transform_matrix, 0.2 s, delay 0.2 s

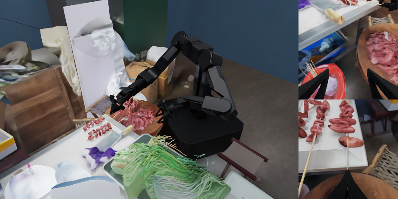R 662 63 163, 75 33 -58, 40 -92 0, 0. L 391 265 190, 80 -15 -58, -19 -98 -1, 67. Camera 843 1303 1116, -29 -77 -56, -94 35 0
right matrix: 0.530 0.397 0.749 0.662 0.228 -0.918 0.325 0.063 0.817 -0.001 -0.577 0.163; gripper: 0.000
left matrix: 0.564 -0.186 0.805 0.391 -0.116 -0.983 -0.146 0.265 0.818 -0.011 -0.576 0.190; gripper: 0.067

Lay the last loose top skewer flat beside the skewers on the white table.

right matrix: 0.528 0.405 0.746 0.661 0.228 -0.914 0.334 0.065 0.818 -0.006 -0.575 0.163; gripper: 0.028
left matrix: 0.565 -0.187 0.804 0.391 -0.116 -0.982 -0.147 0.265 0.817 -0.010 -0.576 0.190; gripper: 0.068
